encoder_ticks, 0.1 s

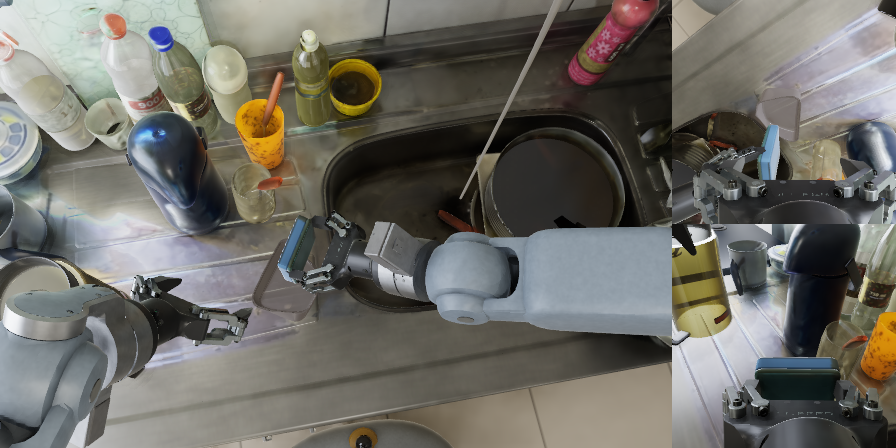R joints -118 -51 84 123 109 -12 14, 448 76 295, 42 67 -62, 86 -51 4, 73. L joints 49 58 -31 -126 42 -41 -17, 369 180 394, 35 -34 -87, 52 84 -12, 103. Camera 195 53 1112, 32 -5 -95, -16 -99 0
710,1472,3000,3451,3284,1914,2211,73,2607,2710,1697,617,2530,1578,1850,103

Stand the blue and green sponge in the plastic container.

703,1455,3013,3459,3312,1920,2235,32,2607,2710,1697,617,2530,1578,1850,103
